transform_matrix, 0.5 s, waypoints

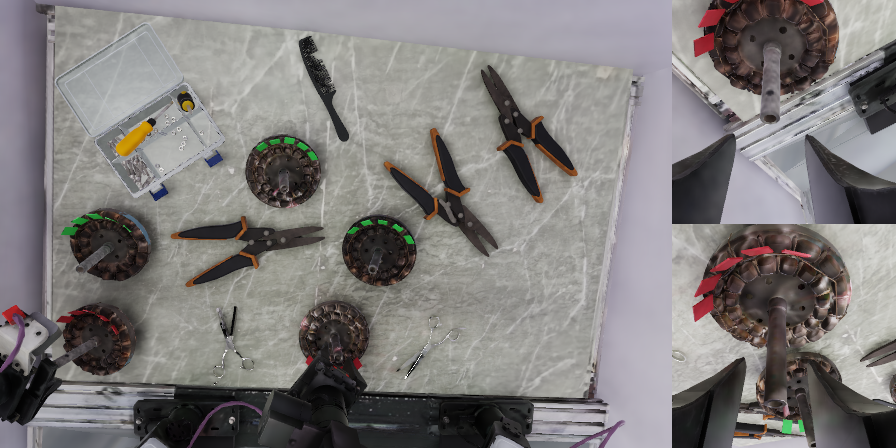R 167 29 117, 1 1 -100, 56 83 1, 46. L 159 491 158, 3 -24 -97, -48 -86 20, 52. Camera 477 96 804, -10 -8 -99, 5 -100 8
right matrix: -0.830 0.557 0.006 0.167 0.557 0.830 0.009 0.029 0.000 0.011 -1.000 0.117; gripper: 0.046
left matrix: 0.878 -0.478 0.025 0.159 -0.459 -0.856 -0.240 0.491 0.136 0.199 -0.970 0.158; gripper: 0.052

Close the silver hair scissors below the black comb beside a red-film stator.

right matrix: -0.811 0.585 -0.035 0.172 0.583 0.811 0.051 -0.006 0.058 0.021 -0.998 0.161; gripper: 0.047
left matrix: 0.878 -0.478 0.024 0.159 -0.459 -0.855 -0.242 0.491 0.136 0.201 -0.970 0.158
